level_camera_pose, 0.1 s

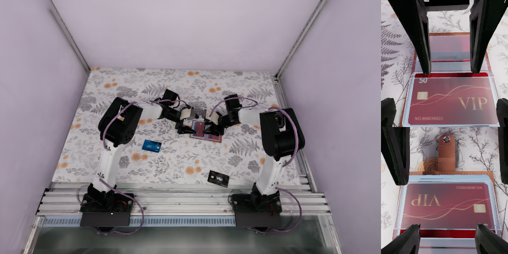R 111 817 459, -69 72 10, 16 2 99, 48. L 57 810 475, 88 45 -14, -16 2 -99, 86. Camera 850, 4 87 49, 100 -4 0
R528704365431572510516502599048 L514703369588545486484502401086

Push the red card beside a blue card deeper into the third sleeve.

R528704365431572510516502599049 L514708368587548486484499401087
